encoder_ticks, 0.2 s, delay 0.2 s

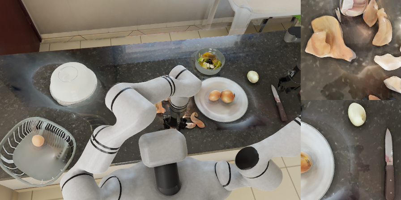R joints 65 21 -142 -45 -64 -111 171, 273 -478 163, 0 -1 -100, -12 -99 1, 20. L joints 29 85 20 67 7 65 -225, 240 -76 21, 1 -1 -100, -18 -98 0, 36. Camera -137 69 883, 52 -7 -85, -13 -99 0
2788,2287,433,1532,1321,780,3999,20,2383,3018,2276,2811,2122,2784,-517,36

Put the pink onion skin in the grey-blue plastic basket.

2788,2287,433,1532,1321,780,3999,20,2389,3030,2277,2821,2124,2763,-518,36
